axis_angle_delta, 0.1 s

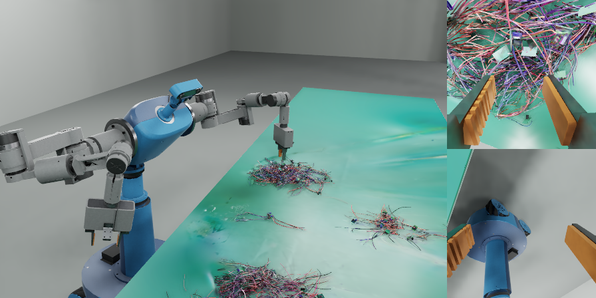R 393 -489 145, -30 0 -95, -67 -72 20, 68. L 509 531 126, 0 0 -100, 77 -63 0, 35. Base. Camera 1283 -1184 840, -51 79 -34, 84 55 0

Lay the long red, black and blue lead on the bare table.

right position: 0.0 0.0 0.0
left position: 0.1 0.3 -0.3; rotation: 0.32 0.47 0.82 0.3; gripper: 3.4
base: 0.0 0.0 0.0
